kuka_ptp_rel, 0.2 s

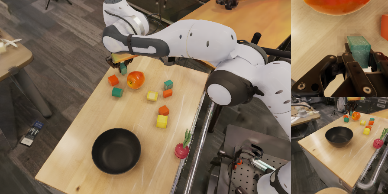R joints -21 59 3 -48 -3 106 24, 742 -265 28, -2 0 -100, 68 74 -2, 27. Camera 371 396 817, 22 -56 -80, -93 -36 0

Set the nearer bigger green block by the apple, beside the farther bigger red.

PTP_REL {A1 -0.01, A2 0.13, A3 -0.08, A4 0.19, A5 0.28, A6 -0.13, A7 -0.13}
GRIP(39.5)
